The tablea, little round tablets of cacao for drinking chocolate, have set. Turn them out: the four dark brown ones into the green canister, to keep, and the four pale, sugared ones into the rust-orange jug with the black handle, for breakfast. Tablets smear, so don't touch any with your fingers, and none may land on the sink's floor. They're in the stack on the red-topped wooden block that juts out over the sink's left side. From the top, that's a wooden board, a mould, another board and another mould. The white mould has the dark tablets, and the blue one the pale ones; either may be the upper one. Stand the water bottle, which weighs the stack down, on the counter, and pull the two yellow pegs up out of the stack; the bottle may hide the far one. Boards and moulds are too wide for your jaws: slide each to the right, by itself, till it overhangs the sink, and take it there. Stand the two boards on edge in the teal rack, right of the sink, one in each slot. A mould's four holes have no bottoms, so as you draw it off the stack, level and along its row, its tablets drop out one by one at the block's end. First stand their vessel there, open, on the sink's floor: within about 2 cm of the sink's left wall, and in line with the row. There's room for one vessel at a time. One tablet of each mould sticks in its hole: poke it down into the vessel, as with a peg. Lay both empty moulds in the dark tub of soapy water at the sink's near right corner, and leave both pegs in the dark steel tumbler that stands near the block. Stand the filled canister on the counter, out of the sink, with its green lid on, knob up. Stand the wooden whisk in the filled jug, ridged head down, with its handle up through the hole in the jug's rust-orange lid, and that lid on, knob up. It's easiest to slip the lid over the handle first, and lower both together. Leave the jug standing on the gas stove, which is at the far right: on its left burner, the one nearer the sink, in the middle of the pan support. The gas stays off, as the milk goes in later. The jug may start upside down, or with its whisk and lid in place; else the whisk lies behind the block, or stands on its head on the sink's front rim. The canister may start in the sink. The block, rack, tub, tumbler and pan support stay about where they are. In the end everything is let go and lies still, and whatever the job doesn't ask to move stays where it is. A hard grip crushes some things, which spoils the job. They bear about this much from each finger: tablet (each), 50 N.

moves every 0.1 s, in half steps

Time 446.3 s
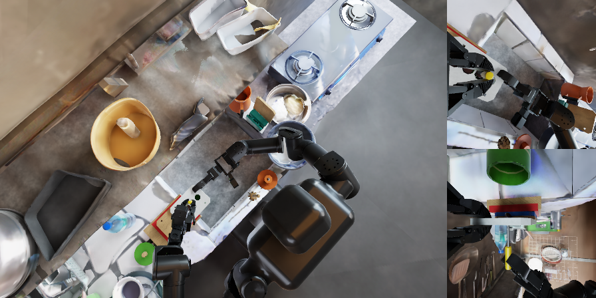C580 R460819256423500436500400500012e578780303 L460798243515577562597500476016e468725126

L503480496
L488460486502498499490
L472454474503494501490
L451472456501490502490
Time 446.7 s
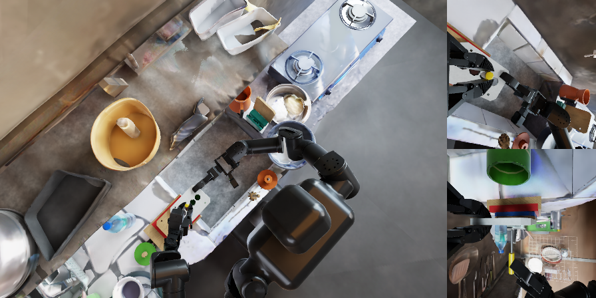C580 R460819256423500436500400500012e578780303 L456792239514577563598500479016e472726123

L442488445501490502490
L452500454500490500490
L468502467499492498490
L487500484
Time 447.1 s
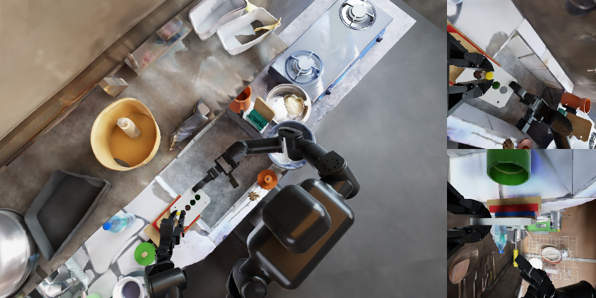C580 R460819256423500436500400500012e578780303 L448791231510577563599500484016e478727119

L494500494
hold
hold
R508500507500498500490
R515500515
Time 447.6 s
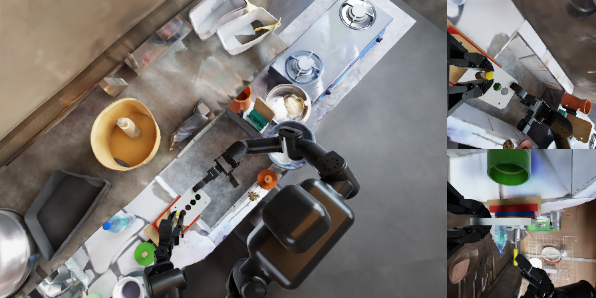C580 R461819256423500436500400500012e578779303 L447791231510577563599500485016e478727118

R519500522500496500490
R518500520
R519500522
R520500521500496500490
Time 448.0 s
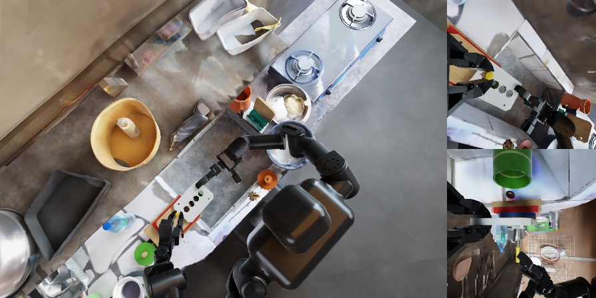C580 R465819261424500435500400500012e580778306 L448791231510577563599500485016e478727118

R520500521
R517500523
R518500520500496500490
R518500520
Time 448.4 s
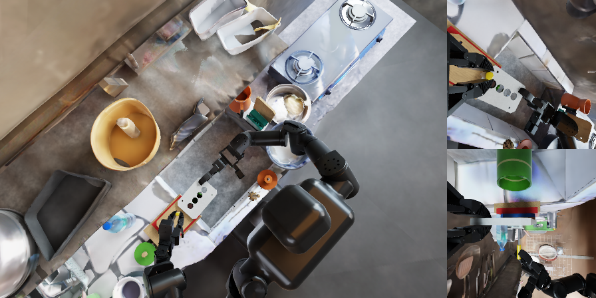C580 R468819265426500433500400500012e581776309 L448791231510577563599500485016e478727118

R517500523
R518500520500496500490
R510500510
R502498504
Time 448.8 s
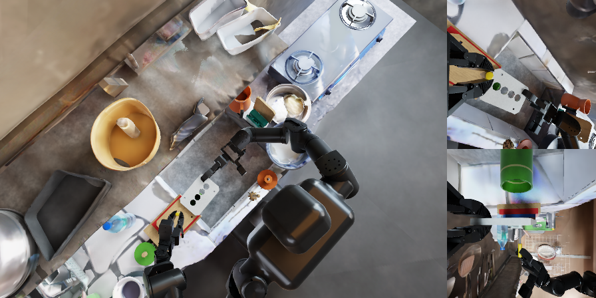C580 R471819269427500432500400500012e582775310 L448791231510577563599500485016e478727118

hold
hold
hold
hold
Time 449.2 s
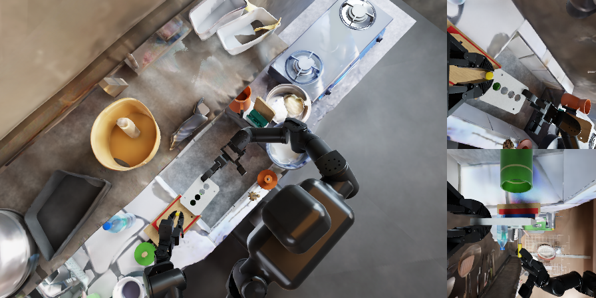C580 R471819269427500432500400500012e582775311 L448791231510577563599500485016e478727118

hold
hold
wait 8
R499484498504502495490
R498466496510500492490
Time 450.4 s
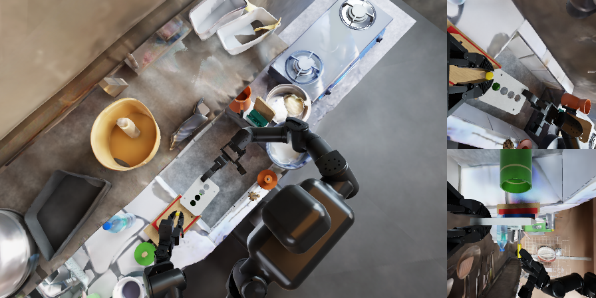C580 R471818268427504432497400497012e584774312 L448791231510577563599500485016e478727118

R499424498517500486490
R498392496522502479490
R531376515521506484490
R565384531518510490490
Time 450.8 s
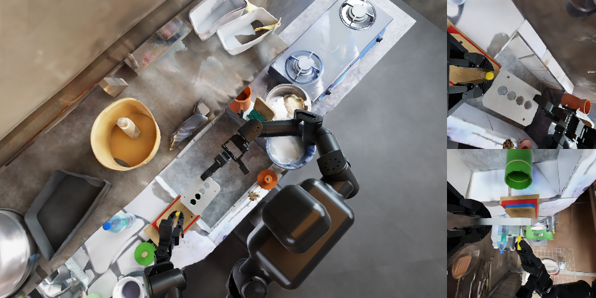C580 R475799271427525437482403483012e598768319 L448791231510577563599500485016e478727118

R589404547515514490490
R595408544513512491490e617448522
R601426547513512491490e618434515
R605438554510514490490
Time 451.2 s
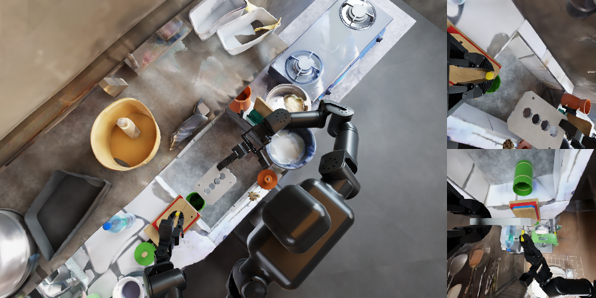C580 R495782281424536447472407477012e622754324 L448791231510577563599500485016e478727118

R614460558511512487490
R617472559512510489490
R620486560510510490490
R620492560509510488490
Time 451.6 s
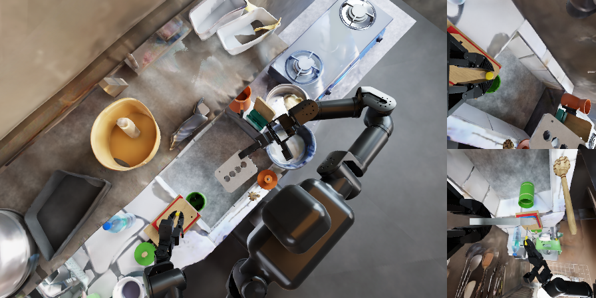C580 R519776293423545455463411473012e643723323 L448791231510577563599500485016e478727118

R622498561508508486490
R622498561508508486490
R625502561507510484490e502338433
R622496565508510486490e496368429
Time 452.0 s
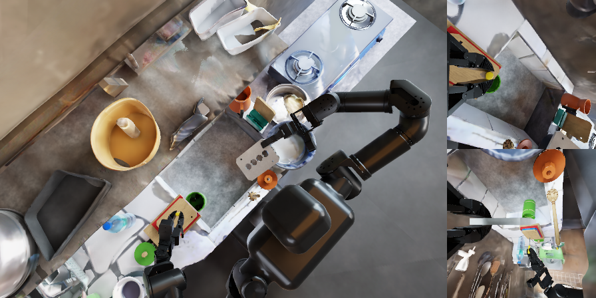C580 R544775305425554462455416471012e648689312 L448791231510577563599500485016e478727118

R624500564510510485490
R623496567509512488490
R621510566508512489490
R621526566508510489490
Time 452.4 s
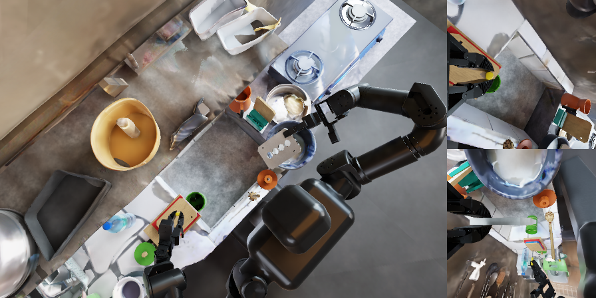C580 R569776317428562469446422469012e648676302 L448791231510577563599500485016e478727118

R604562552503506494490
R588592543503506496490
R562602525
R548596517
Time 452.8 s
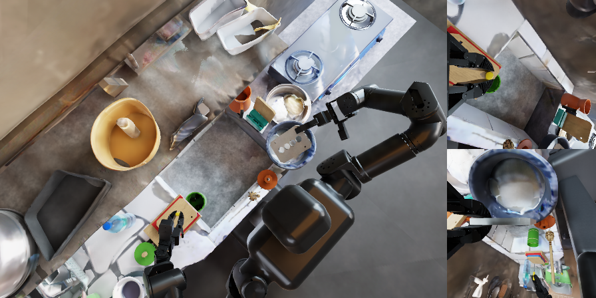C580 R584793325428564473444424469012e651684305 L448791231510577563599500485016e478727118

R528582510
R516572505
R506556503
R505550502
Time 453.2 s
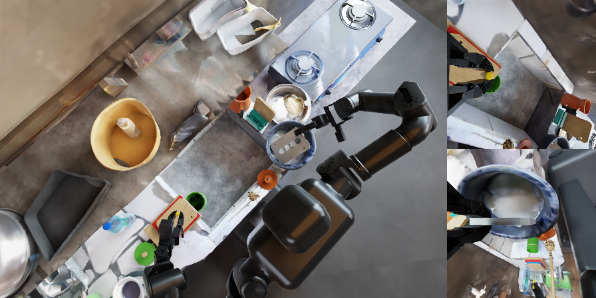C580 R587806325428564473444423470012e651693311 L448791231510577563599500485016e478727118

R504528503500500500517
R503512501500500500517
R503504501500500500515
R504504500499500498506
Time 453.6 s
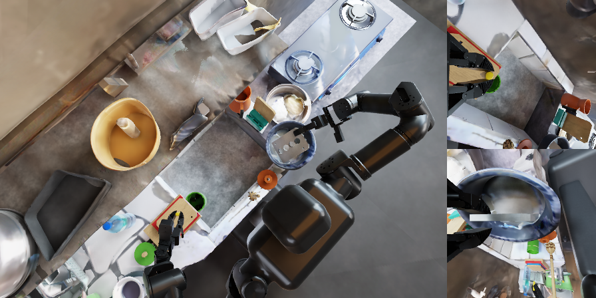C580 R587808326428564473444423470027e652695312 L448791231510577563599500485016e478727118

R504504500
hold
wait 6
R512486505
R526474511
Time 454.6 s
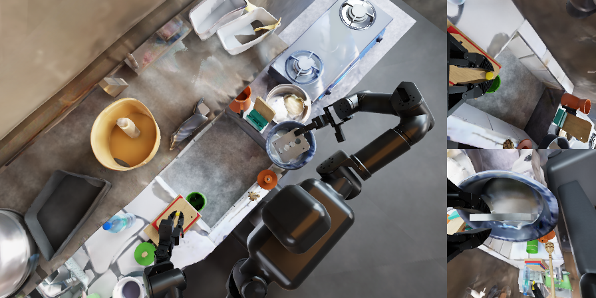C580 R588807326428563472444423470028e651693311 L448791231510577563599500485016e478727118

R539442517
R541416521
R495398507499502498500
R447392490496504497500
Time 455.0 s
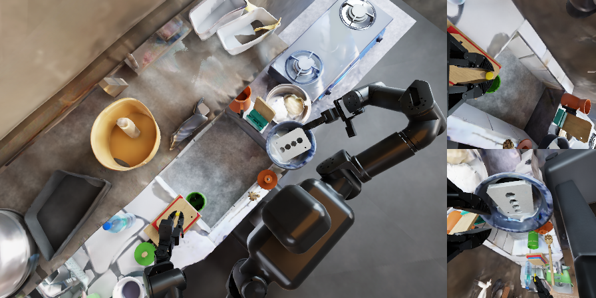C580 R591790327428564472442423473028e650683306 L448791231510577563599500485016e478727118

R399432473487508498500
R378476469478512494500e467492532
R368502459469514494500e465516553
R370508462471514493500
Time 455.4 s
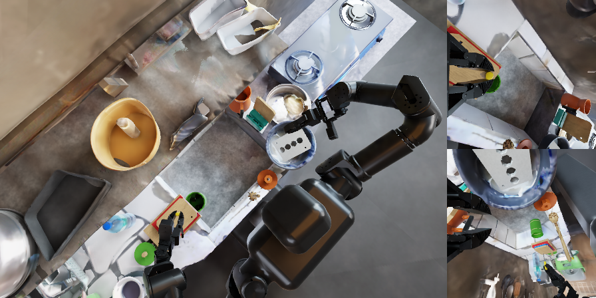C580 R566785322428563470436423492028e644682311 L448791231510577563599500485016e478727118

R370510462471514493500
R368508463472514495500
R369512460472516495500
R369514458471518493500
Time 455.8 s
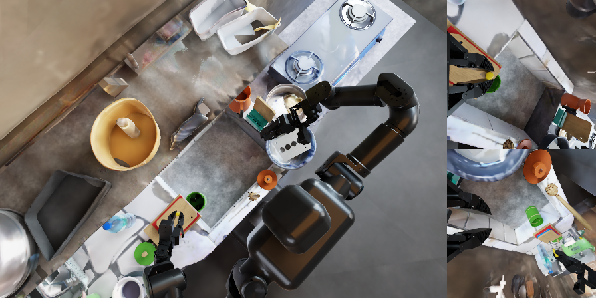C580 R539788315428560467433428516028e642697320 L448791231510577563599500485016e478727118

R373518451470518491500
R382522446473518492500
R425508463482512496500
R422510458481516494500
